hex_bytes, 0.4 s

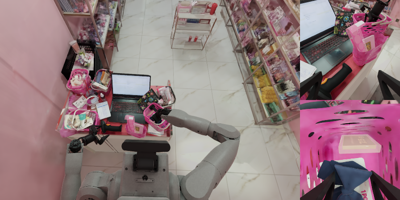R 75 1233 505, -31 92 26, 69 2 72, 57. L -303 1079 327, 68 43 59, 65 0 -76, 89. Camera 1318, 2 88 48, 100 -2 0

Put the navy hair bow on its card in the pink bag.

A607CE4B27E1ABF7E47BD80080080080080080001D
